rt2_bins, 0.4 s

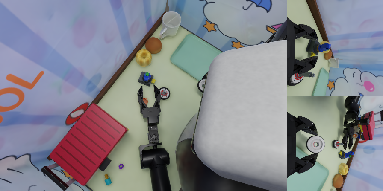R 79 -259 92, 58 52 -63, 67 -74 0, 67. L 305 -104 63, 64 -77 -9, -77 -64 -1, 55. Camera 200 85 871, 12 -17 -98, -82 -58 0

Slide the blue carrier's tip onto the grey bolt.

0 128 128 128 128 128 128 112 128 128 128 128 128 128 103
